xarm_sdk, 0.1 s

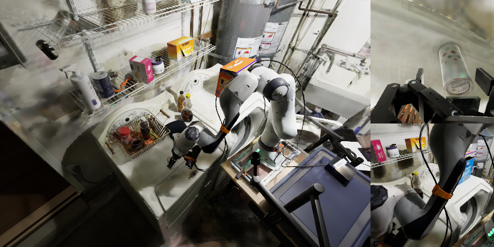R 260 590 63, 30 15 -94, -47 88 -1, 75. Camera -208 868 988, 53 -42 -74, -60 -80 2
arm.set_servo_cartesian([259.8, 589.9, 63.1, -179.6, 19.7, -151.6])
arm.set_gripper_position(766)

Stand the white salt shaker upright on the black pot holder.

arm.set_servo_cartesian([263.0, 602.2, 58.0, -180.1, 19.7, -151.7])
arm.set_gripper_position(765)
